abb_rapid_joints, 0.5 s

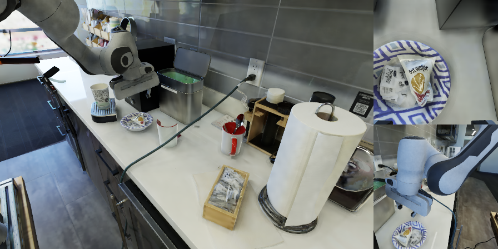R joints 1 25 17 -110 -19 143 -6, 630 185 148, 18 -3 -98, 97 -16 18, 59. Camera 226 -581 542, 57 63 -53, 75 -66 2
MoveAbsJ [1.3,25.2,16.5,-110.2,-18.8,143.0,-5.9], vmax, fine, tool0;
g_MoveTo 59.2;

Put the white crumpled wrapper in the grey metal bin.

MoveAbsJ [2.9,27.6,15.2,-112.1,-20.4,145.6,-2.8], vmax, fine, tool0;
g_MoveTo 60.5;
